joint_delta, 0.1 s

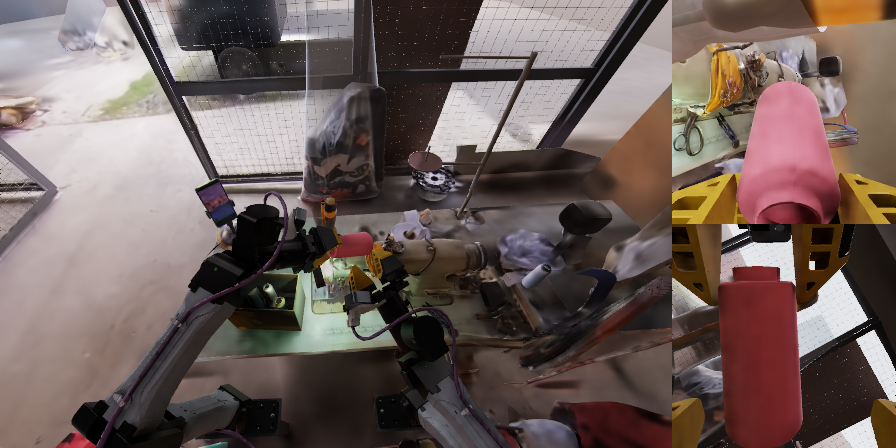R joints 27 34 22 31 -2 -68, 248 -101 689, 83 45 33, -9 -47 88, 79. L joints -29 74 84 -38 33 -62, 278 -27 710, 39 -83 -40, -2 -44 90, 48. Camera -59 -34 1196, 64 -1 -77, -3 -100 -2

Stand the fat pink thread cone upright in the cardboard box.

R427408492361476553491 L501499501497500503457
